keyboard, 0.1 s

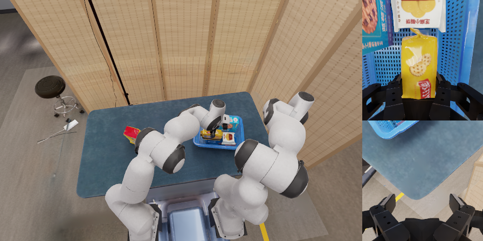R 547 987 553, 0 100 0, 60 0 80, 85. L 184 1130 634, 0 100 0, -10 0 -99, 42. Camera 1261, -2 84 55, 100 2 0

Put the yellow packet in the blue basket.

R> x1 L> x33
